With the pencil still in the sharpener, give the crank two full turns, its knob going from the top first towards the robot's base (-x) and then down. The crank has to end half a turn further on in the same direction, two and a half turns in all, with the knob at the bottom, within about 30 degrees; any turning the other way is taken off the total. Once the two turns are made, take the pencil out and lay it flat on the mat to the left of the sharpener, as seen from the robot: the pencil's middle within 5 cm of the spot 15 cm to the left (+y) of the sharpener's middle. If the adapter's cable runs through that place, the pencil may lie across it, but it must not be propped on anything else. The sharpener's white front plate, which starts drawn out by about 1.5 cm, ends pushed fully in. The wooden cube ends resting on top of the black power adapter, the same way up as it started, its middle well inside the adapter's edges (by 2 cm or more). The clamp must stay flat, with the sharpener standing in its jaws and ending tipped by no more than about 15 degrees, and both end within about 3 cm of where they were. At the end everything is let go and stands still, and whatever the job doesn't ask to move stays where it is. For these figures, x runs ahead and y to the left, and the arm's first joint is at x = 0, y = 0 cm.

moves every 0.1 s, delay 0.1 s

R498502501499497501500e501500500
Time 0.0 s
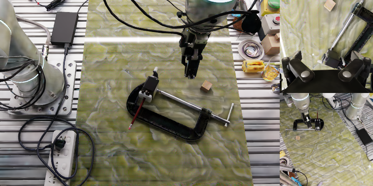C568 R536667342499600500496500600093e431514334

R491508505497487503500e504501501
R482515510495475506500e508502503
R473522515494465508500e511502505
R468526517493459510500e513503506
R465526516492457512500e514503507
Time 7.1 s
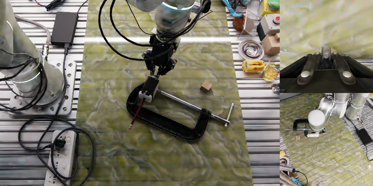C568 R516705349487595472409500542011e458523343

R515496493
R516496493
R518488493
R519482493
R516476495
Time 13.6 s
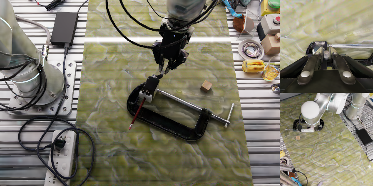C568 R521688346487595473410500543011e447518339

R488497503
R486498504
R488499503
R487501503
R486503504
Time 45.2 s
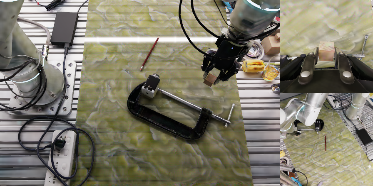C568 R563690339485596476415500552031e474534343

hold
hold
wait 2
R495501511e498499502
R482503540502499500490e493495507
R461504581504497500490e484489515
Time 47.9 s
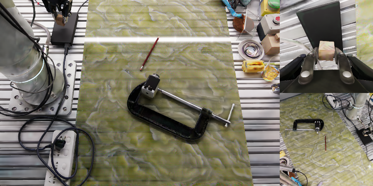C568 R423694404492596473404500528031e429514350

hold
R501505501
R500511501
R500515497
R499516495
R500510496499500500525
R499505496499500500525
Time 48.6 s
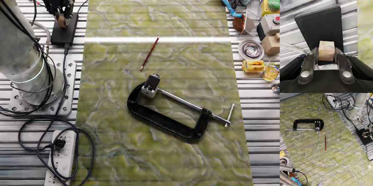C568 R423699405492596474404500528031e432515355

R500502499499500500525
R500501499500500500516
hold
hold
hold
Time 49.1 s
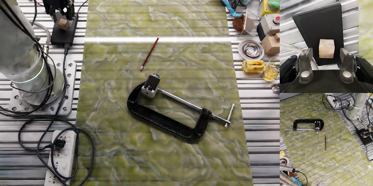C568 R423700405492596474404500528055e433515355

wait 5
R501493503
R501485504
R502473512
R503465516
R504463520
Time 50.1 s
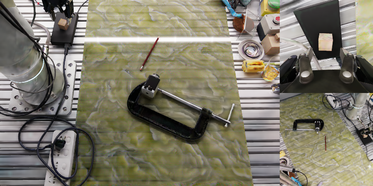C568 R423693404492596472404500529055e429514350

R504465520
R502479515
R501491510
R500498502
hold
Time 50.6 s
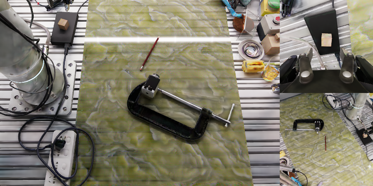C568 R425683409492596474404500529055e423512342

hold
hold
hold
hold
hold
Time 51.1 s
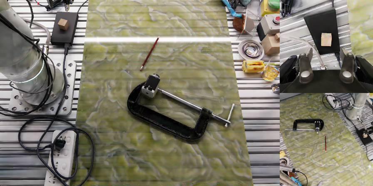C568 R425683409492596474404500529055e423512342

hold
hold
hold
hold
hold
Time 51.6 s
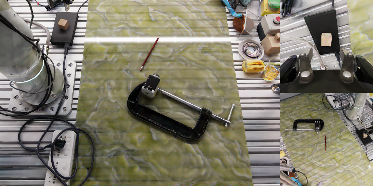C568 R425683409492596474404500529055e423512342

hold
hold
hold
hold
hold
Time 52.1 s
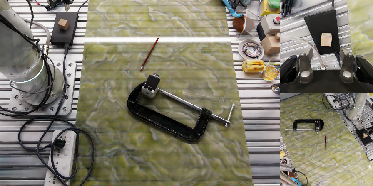C568 R425683409492596474404500529055e423512342

done
